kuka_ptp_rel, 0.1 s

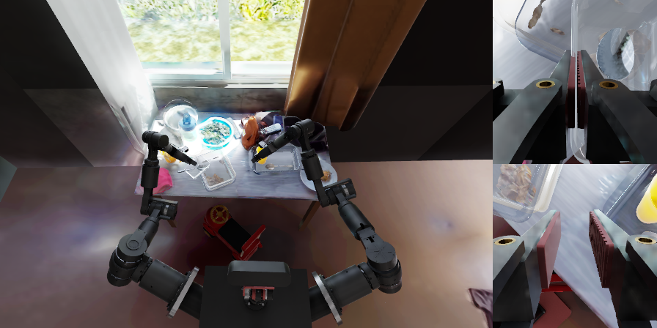R joints -27 84 95 -71 32 105 -8, 603 -10 238, 21 39 -90, 70 -70 -14, 24. L joints 28 81 -108 -73 -27 113 15, 620 329 155, 21 -38 -90, -64 -75 17, 1. Camera -144 41 1381, 53 0 -85, 2 -100 2

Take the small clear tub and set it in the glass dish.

R: GRIP(25.9)
L: PTP_REL {A1 -1.04, A2 1.72, A3 1.06, A4 0.59, A5 0.34, A6 -0.80, A7 -0.49}
L: GRIP(0.0)
